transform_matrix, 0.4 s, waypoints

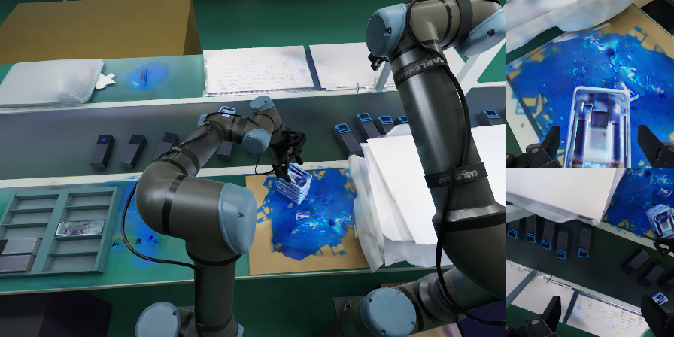R 559 -348 552, 32 -2 -95, -35 93 -14, 88. L 494 -129 137, -29 -41 -86, -81 58 0, 88. Camera -102 40 1047, 57 -1 -82, -5 -100 -2
right matrix: -0.882 -0.348 0.319 0.559 -0.374 0.927 -0.023 -0.348 -0.288 -0.139 -0.947 0.552; gripper: 0.088
left matrix: -0.504 -0.812 -0.294 0.494 -0.703 0.583 -0.407 -0.129 0.502 0.002 -0.865 0.137; gripper: 0.088

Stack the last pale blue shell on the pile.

right matrix: -0.882 -0.348 0.319 0.559 -0.374 0.927 -0.023 -0.348 -0.288 -0.140 -0.947 0.553; gripper: 0.087
left matrix: -0.433 -0.867 -0.247 0.494 -0.751 0.498 -0.434 -0.128 0.499 -0.002 -0.866 0.154
